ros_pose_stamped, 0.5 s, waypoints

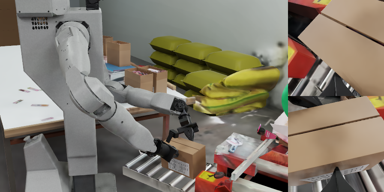R 460 -345 18, 73 43 -53, 48 -88 -5, 0. L 560 -259 28, 11 -77 -62, -92 16 -36, 0. Camera 118 -1744 839, 12 93 -34, 99 -13 0
right_pose: {position: {x: 0.4603, y: -0.3446, z: 0.0180}, orientation: {x: -0.851, y: -0.205, z: -0.462, w: 0.141}}
right_gripper: {position: 0.0000}
left_pose: {position: {x: 0.5595, y: -0.2592, z: 0.0283}, orientation: {x: 0.523, y: -0.734, z: 0.385, w: 0.199}}
left_gripper: {position: 0.0000}

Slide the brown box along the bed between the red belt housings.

right_pose: {position: {x: 0.5104, y: -0.3559, z: 0.0449}, orientation: {x: -0.830, y: -0.211, z: -0.491, w: 0.156}}
left_pose: {position: {x: 0.5650, y: -0.3132, z: 0.0426}, orientation: {x: 0.509, y: -0.742, z: 0.378, w: 0.219}}
